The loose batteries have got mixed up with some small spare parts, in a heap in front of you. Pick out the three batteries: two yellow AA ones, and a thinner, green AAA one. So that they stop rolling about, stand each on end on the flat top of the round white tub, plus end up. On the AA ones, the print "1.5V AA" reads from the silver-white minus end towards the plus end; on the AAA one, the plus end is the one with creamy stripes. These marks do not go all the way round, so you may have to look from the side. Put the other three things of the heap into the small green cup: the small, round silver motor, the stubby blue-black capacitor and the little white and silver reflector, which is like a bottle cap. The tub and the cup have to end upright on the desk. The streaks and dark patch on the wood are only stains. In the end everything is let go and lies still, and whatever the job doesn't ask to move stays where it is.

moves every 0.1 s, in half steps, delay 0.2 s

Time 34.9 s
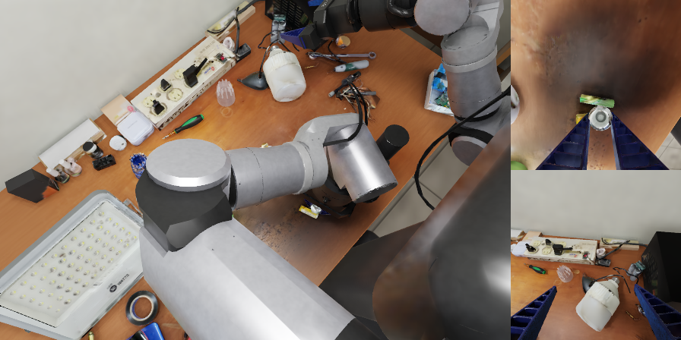C570 R521620376431556545556502583104e606618313 L536676291500600500586500448026e484577268

L435466489501486501500
L435474489501484499500
L434478487500482500500e455482446
L433482489500480500500e460486445
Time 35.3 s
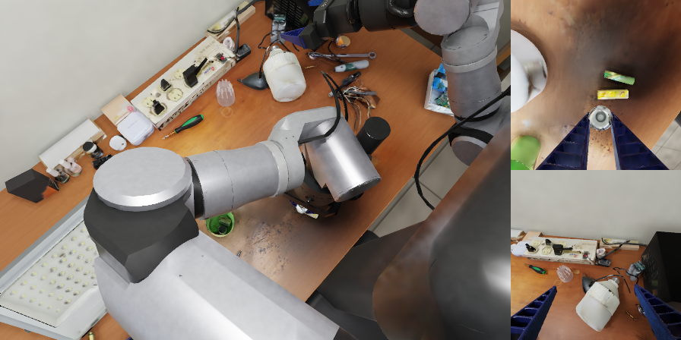C570 R521620376431556545556502583104e606618313 L526669289500600500590500456026e477572262

L434486485500478500500
L434486487500478500500
L435488486500476500500
L431492487500472500500
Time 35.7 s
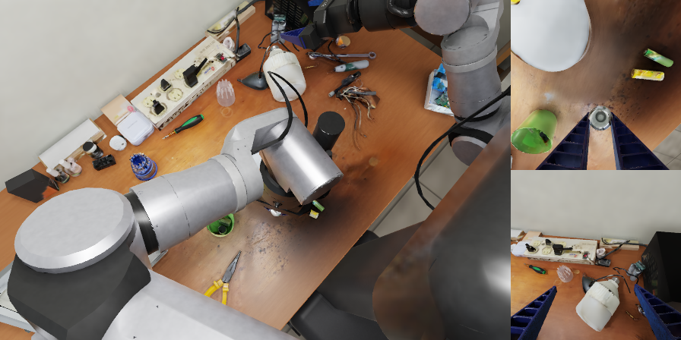C570 R521620376431556545556502583104e606618313 L512665287500600500595500469026e468568251

L442494488500474500500
L444494492500474500500
L448496491501474499500
L449496492500476500500e490498460
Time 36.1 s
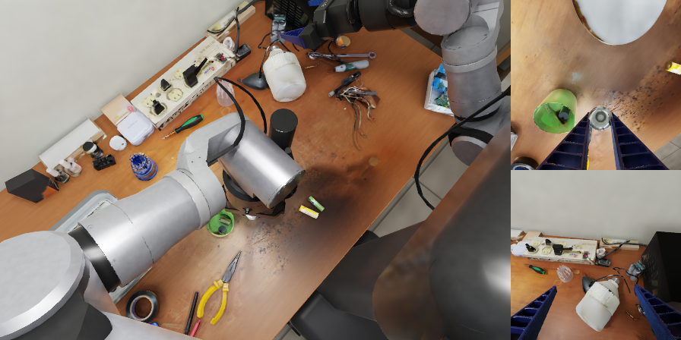C570 R521620376431556545556502583104e606618313 L499664284500600500599500487026e464564242

L472498493500486500500
L478500496500488500500
L476500495500488500500
L473500495500486500500
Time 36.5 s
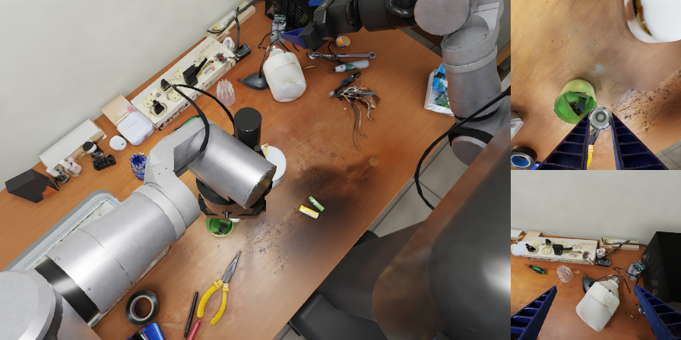C570 R521620376431556545556502583104e606618313 L491663283500600500600500501026e462563236

L480500496500488500500
L483500497500492500500
L485500498500492500500
L485502498500492500500
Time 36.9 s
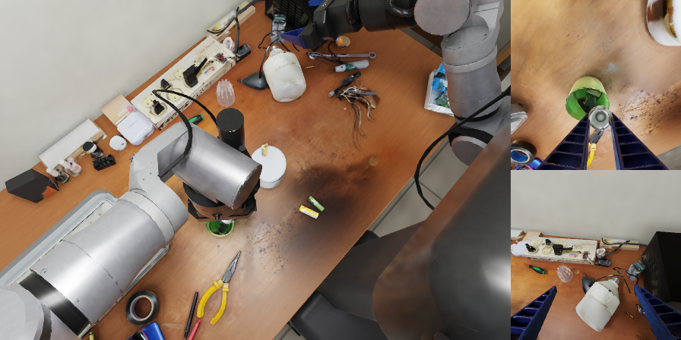C570 R521620376431556545556502583104e606618313 L487663282500600500600500509026e461562233

L487504498500492500500
L486504497500492500500
L492502497
L496500498
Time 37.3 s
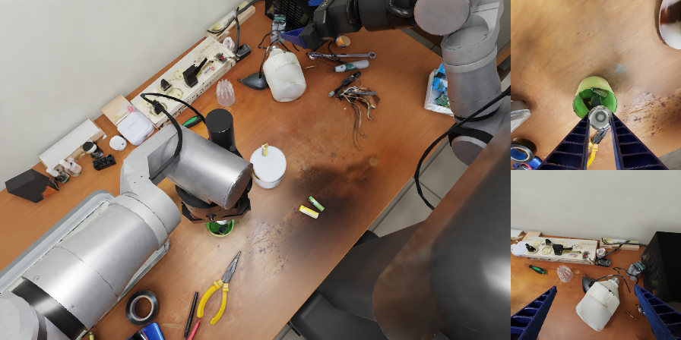C570 R521620376431556545556502583104e606618313 L484663282500600500599500513026e461562232

hold
hold
L497516500
L496534498
L497542497
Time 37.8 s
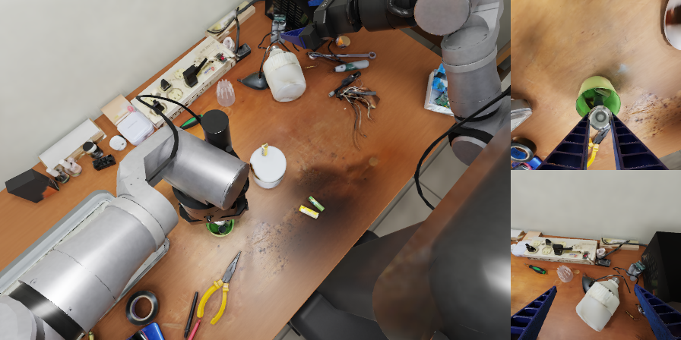C570 R521620376431556545556502583104e606618313 L483664282500600500599500515026e461563232

L500540497
L501530499
L500520497
L500510500500502500514
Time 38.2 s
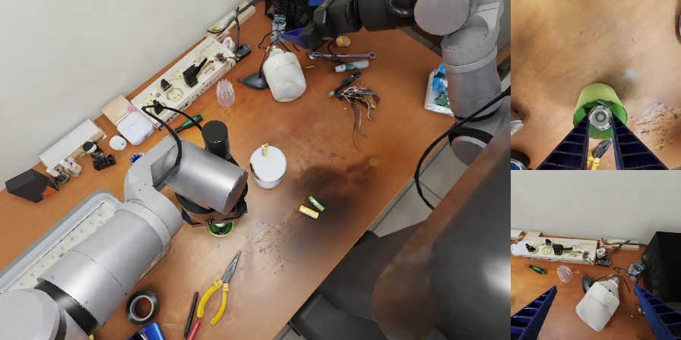C570 R521620376431556545556502583104e606618313 L483671282500600500599500516026e462566232

L500504500
L500504500500500500496
hold
hold
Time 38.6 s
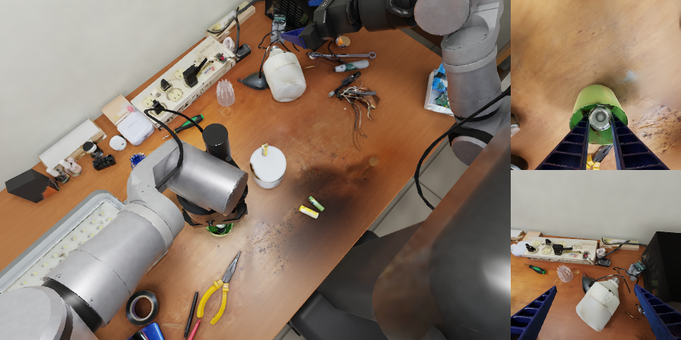C570 R521620376431556545556502583104e606618313 L483673282500600500599500515027e462568233

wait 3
L500494497
L500484497
L506464500500498500500
L510450505500496500500
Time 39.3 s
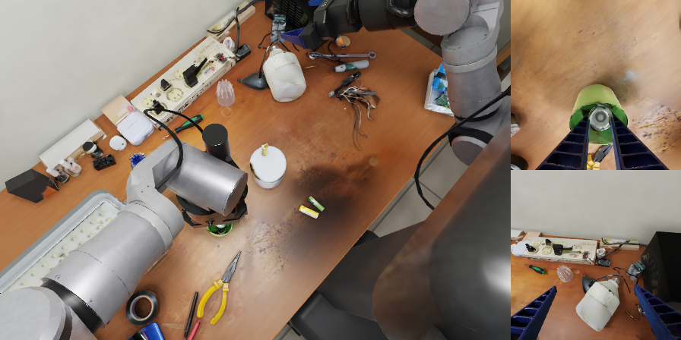C570 R521620376431556545556502583104e606618313 L483672281500600500599500516026e462567233

L529454508500486500500
L544464509499476501500
L563478512497472500500
L570486514499468499500e512526527
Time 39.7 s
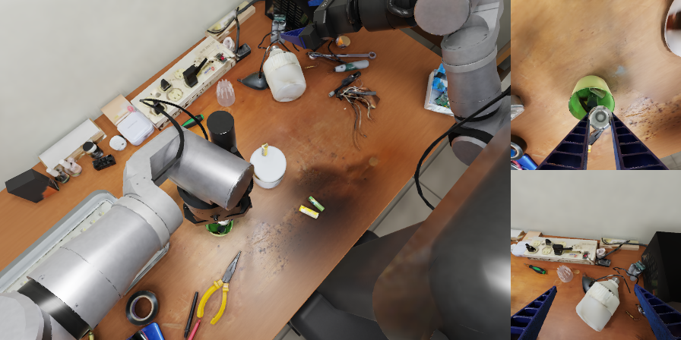C570 R521620376431556545556502583104e606618313 L486664282500600499597500525026e462564233

L573492514499466499500e514534527
L575496513497464497500
L575502513497466497500
L572506513499466499500
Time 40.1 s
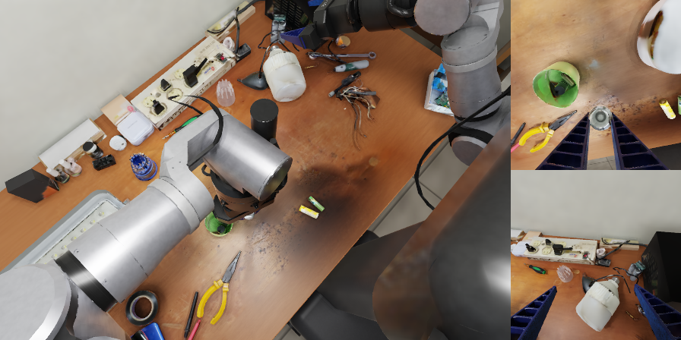C570 R521620376431556545556502583104e606618313 L500661285501600498587500549026e464568239

L572510513499466499500
L573514511497466497500
L566520510497468497500
L555522509499472499500
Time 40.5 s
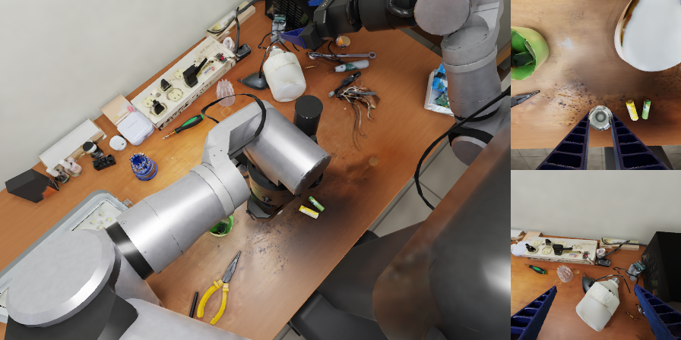C570 R521620376431556545556502583104e606618313 L515663287503600497571500571026e468575246

L538518506499478499500e522536509
L530518503499484499500e520532504
L525518504500484500500
L522516504500488500500
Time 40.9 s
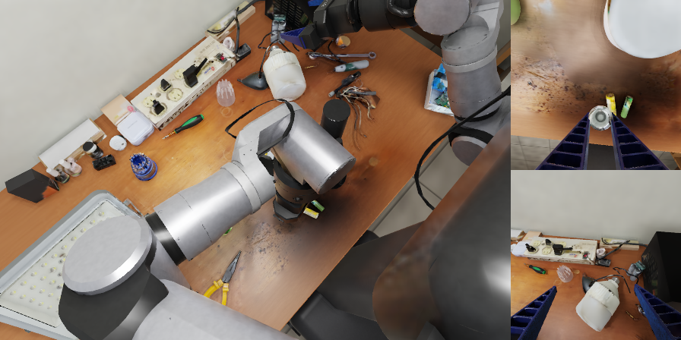C570 R521620376431556545556502583104e606618313 L525666289505600497556500583026e473582250

L517516501499490499500
L514512501499492499500
L510508499
L508510500500496500500
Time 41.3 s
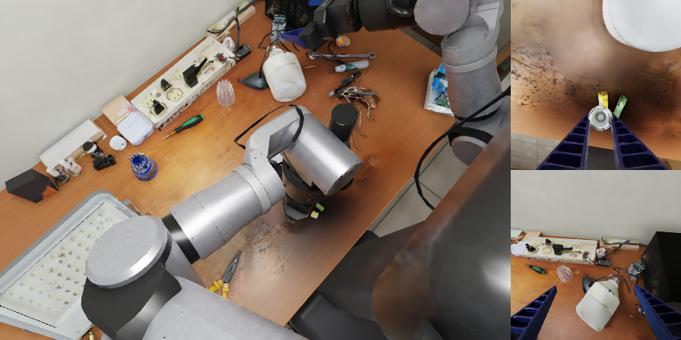C570 R521620376431556545556502583104e606618313 L529669290506600497548500588026e476585250

L507512502500494500500
L508512500500494500500
L507512499
L504508499
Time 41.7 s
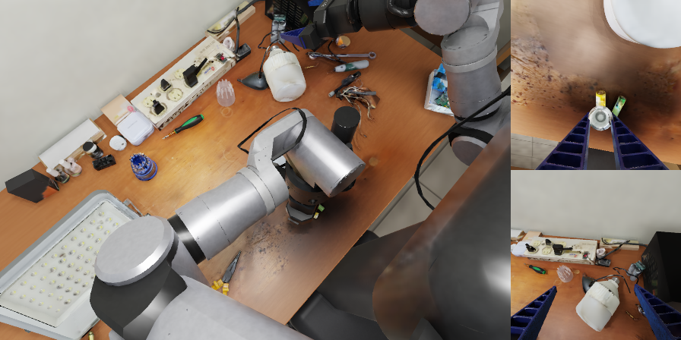C570 R521620376431556545556502583104e606618313 L531671290507600497544500590026e477587250

hold
hold
hold
hold
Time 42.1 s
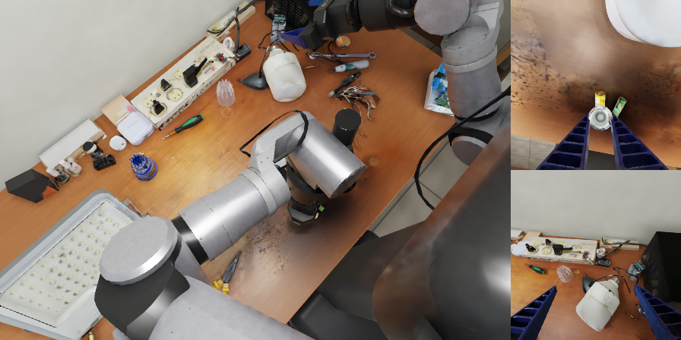C570 R521620376431556545556502583104e606618313 L532672290507600497543500590026e477588250

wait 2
L497492500500500500494
L496484498500500500494
L473474495499500499494
L452468492497500497504
L435472492499498496500
L434478490499498496500
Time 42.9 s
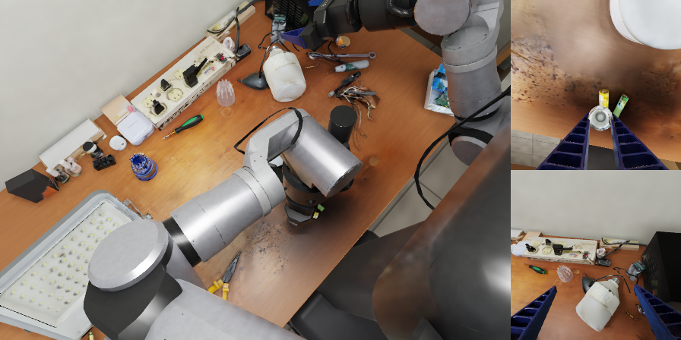C570 R521620376431556545556502583104e606618313 L528669289508600496544500590026e475585249

L435484489499498496500
L437488490499498496500
L430492489499498496500
L433492489496498496500
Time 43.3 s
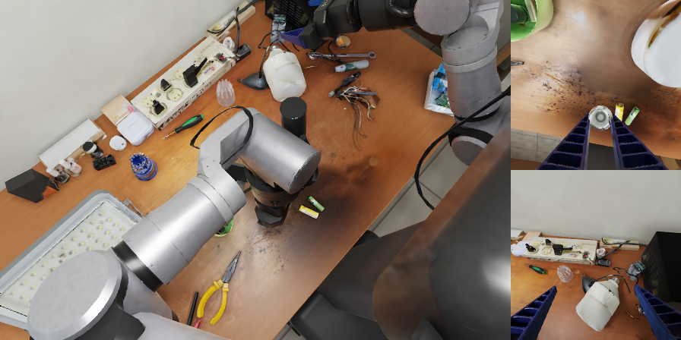C570 R521620376431556545556502583104e606618313 L515665287511599495544500590026e469579241

L431494487496498496500
L428494490499498496500e490492466
L431494490499496496500e491494467
L462496491
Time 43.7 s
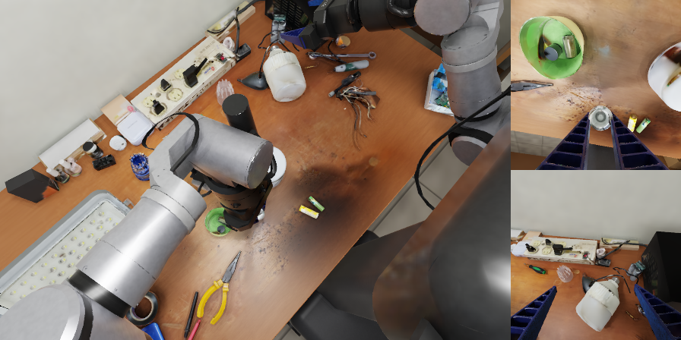C570 R521620376431556545556502583104e606618313 L502664284515599493545500589026e465575234

L468498494
L469500493499500499500
L463500493
L470498495497498497500
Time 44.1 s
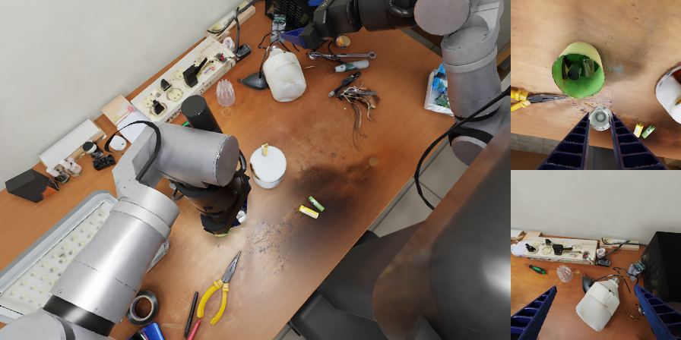C570 R521620376431556545556502583104e606618313 L493663283517598492544500590026e464574230

L478498496
L479498498
L487498498
L487500498
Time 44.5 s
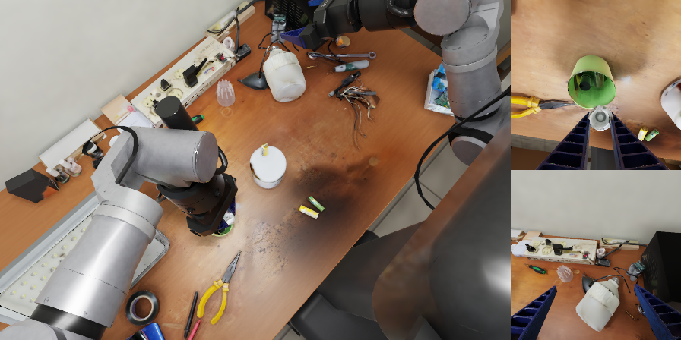C570 R521620376431556545556502583104e606618313 L488663282518598491544500590026e464573229

L487500498
L485500498
L486500497500498497500
L492500497
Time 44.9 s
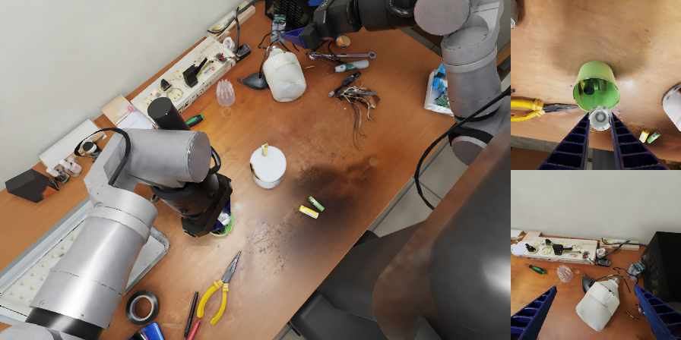C570 R521620376431556545556502583104e606618313 L485663281518598491544500590026e463573228

L494500500
hold
hold
hold
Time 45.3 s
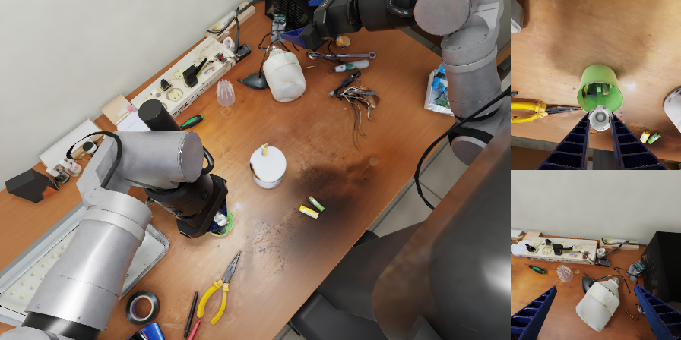C570 R521620376431556545556502583104e606618313 L484664281519598491543500590026e463573228

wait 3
L497520500
L496542501
L497542497
L499530496
L499516499499500501514
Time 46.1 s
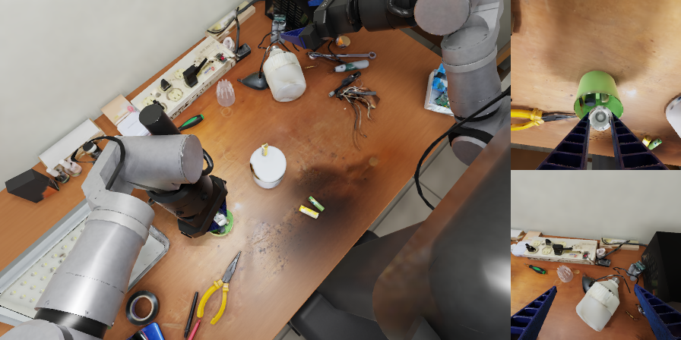C570 R521620376431556545556502583104e606618313 L483668282519598492543499590026e464575229

L500506497499500501506
hold
hold
hold
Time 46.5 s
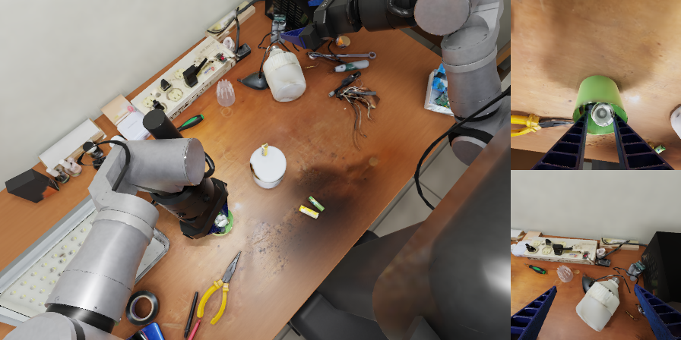C570 R521620376431556545556502583104e606618313 L484671281519598491543500590032e465577230

hold
L499492499
L499482499
L514470503
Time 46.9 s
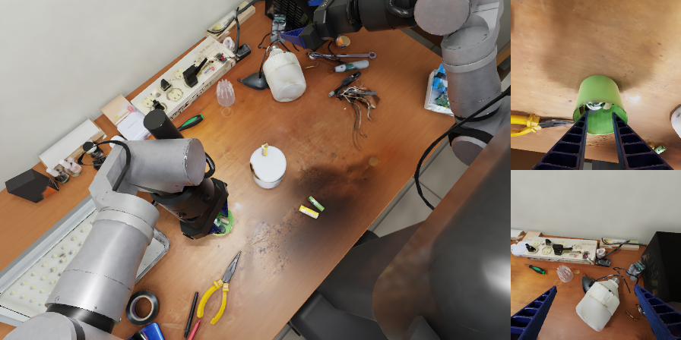C570 R521620376431556545556502583104e606618313 L483671281519598491543500590032e465576230

L532462508501500501500
L555474512503502503500
L565490514504504504500
L570498511503504503500
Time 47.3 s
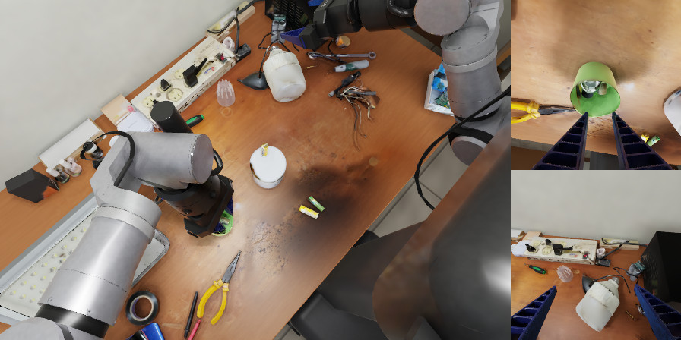C570 R521620376431556545556502583104e606618313 L488665282518598491542500591032e464575230

L569502513503502503494
L570504511503502506494
L573506511501504504494
L548502508e515526516
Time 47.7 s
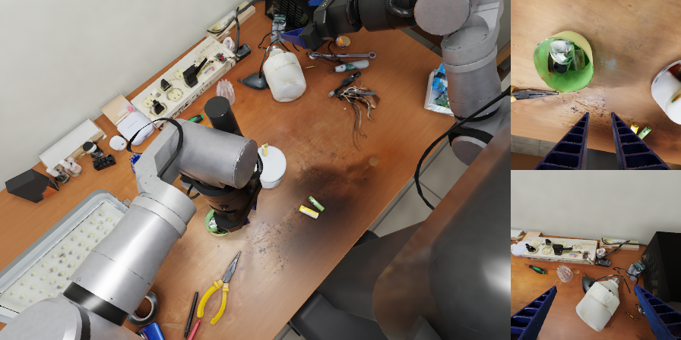C570 R521620376431556545556502583104e606618313 L501665285514599493542500591028e466577233

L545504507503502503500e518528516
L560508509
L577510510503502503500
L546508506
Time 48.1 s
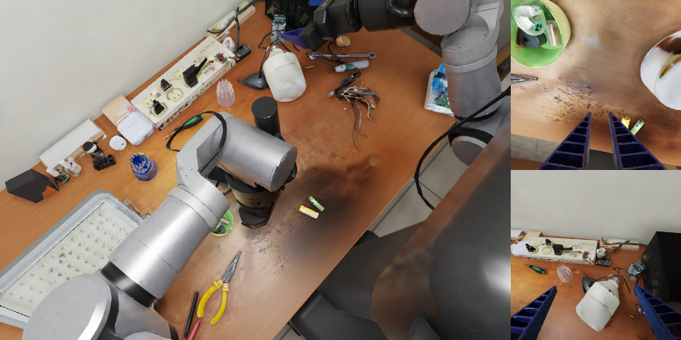C570 R521620376431556545556502583104e606618313 L512666287511599495543500590024e469582238

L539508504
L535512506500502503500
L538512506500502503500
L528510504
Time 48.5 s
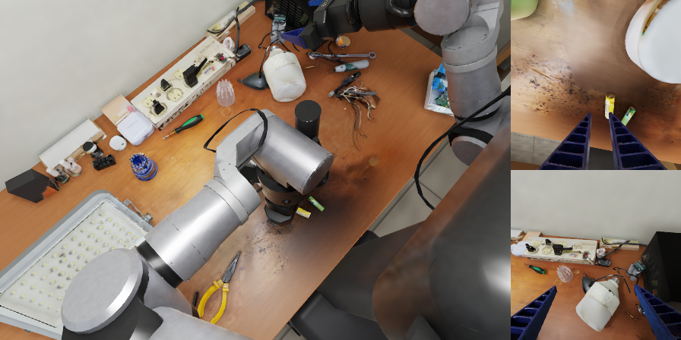C570 R521620376431556545556502583104e606618313 L522668289509599496543500590024e473586243

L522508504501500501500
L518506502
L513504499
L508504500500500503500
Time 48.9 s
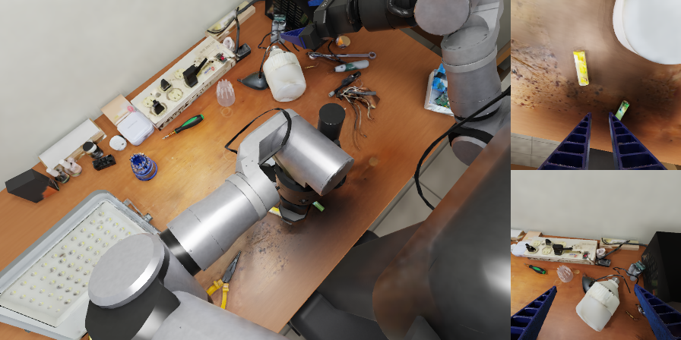C570 R521620376431556545556502583104e606618313 L528670290508600497543500590024e476589247

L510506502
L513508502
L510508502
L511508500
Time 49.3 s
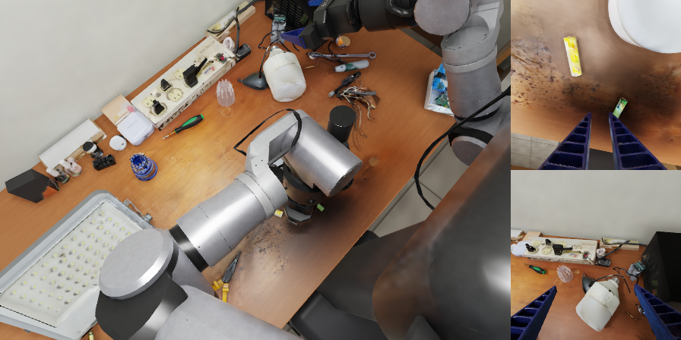C570 R521620376431556545556502583104e606618313 L530671290507600497544500590024e478590248

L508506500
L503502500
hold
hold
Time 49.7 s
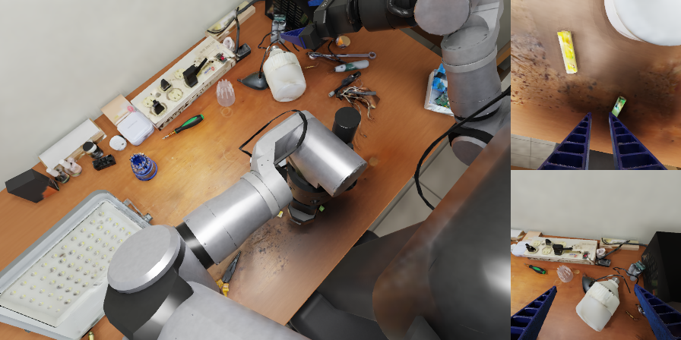C570 R521620376431556545556502583104e606618313 L532672290507600497544500590024e479591249

L479498501499498499500
L459496500499496496500
L439496502499492496500
L445498502499492496500
L450498502499492499500
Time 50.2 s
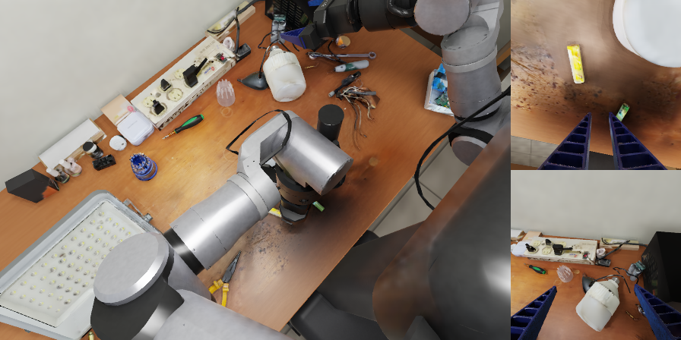C570 R521620376431556545556502583104e606618313 L526672290509600496542500591024e476589246

L460498501497494497500
L469498502
L473500503500496497500
L480500502
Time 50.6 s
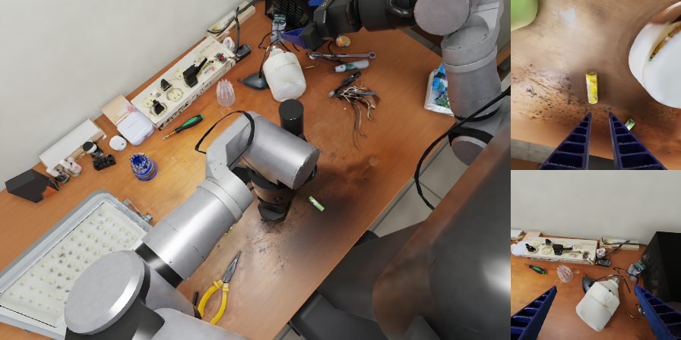C570 R521620376431556545556502583104e606618313 L517671290511599495539500592024e473586242

L482502501
L486504499499498499500
L486504499
L484502501500496500500
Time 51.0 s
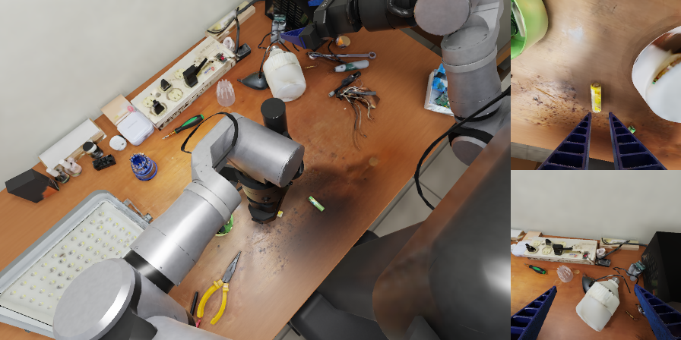C570 R521620376431556545556502583104e606618313 L513672290512599495538500593024e471585240

L487502501
L492502500
hold
hold
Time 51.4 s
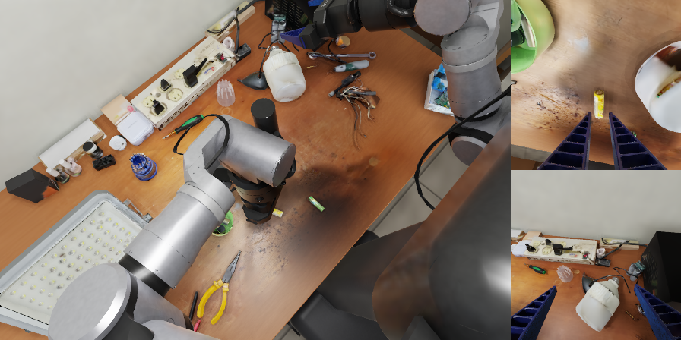C570 R521620376431556545556502583104e606618313 L511672290512599495536500593024e471585239

hold
L501510499
L501522499
L506528497
L506528497
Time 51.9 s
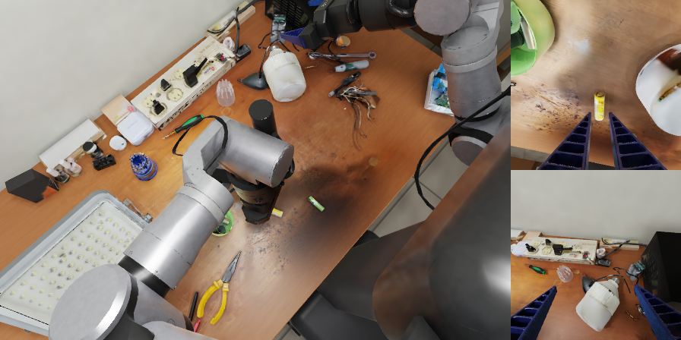C570 R521620376431556545556502583104e606618313 L511673290513599496536500593024e471585239

L504520499
L501512499
L501506499499502499494
L501504499499502499494
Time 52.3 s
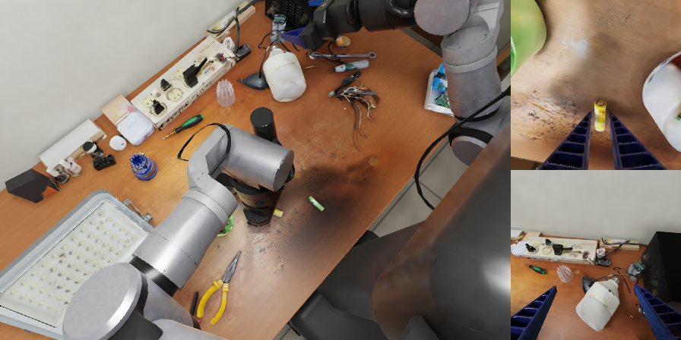C570 R521620376431556545556502583104e606618313 L511678290513599495536500593024e473588239

L503500500500500500488
L503500500500500500490
L503500500500502500492
L503500500500502500492
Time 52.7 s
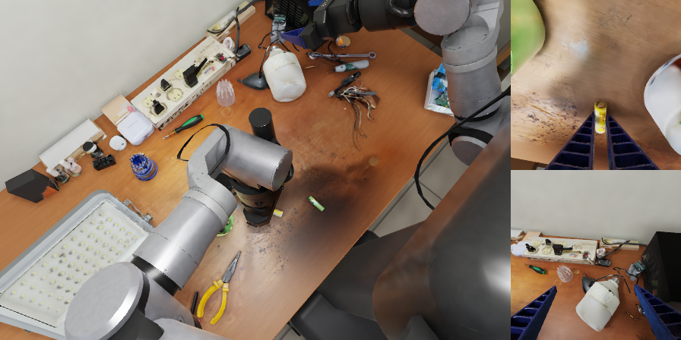C570 R521620376431556545556502583104e606618313 L511679290513599495536500593014e473588239

L503500500500500500495
L500500500500500500495
L500492500500502500504
L500484500
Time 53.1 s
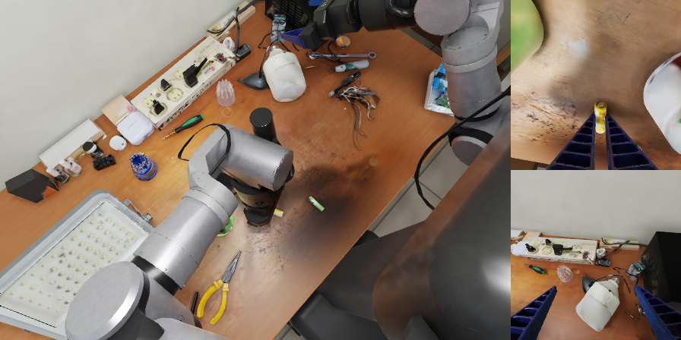C570 R521620376431556545556502583104e606618313 L511679290513599495536500593013e473588240

L497472503501512504500
L497466506504522507500
L497468508507532510500
L494474505508536512500
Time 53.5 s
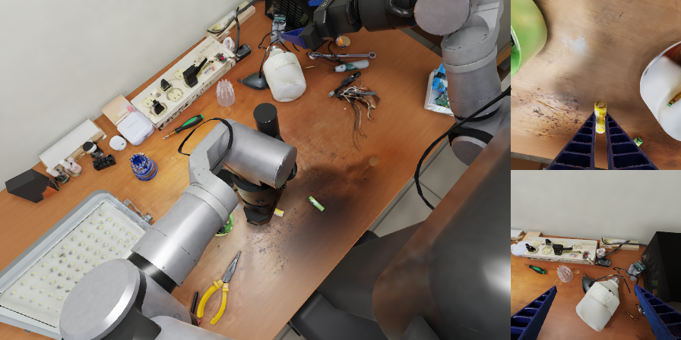C570 R521620376431556545556502583104e606618313 L512675290511599494542500591013e472586240

L495476507511536515500
L495476507511536515500
L497474508512536513500
L494474511515536513500e494492497
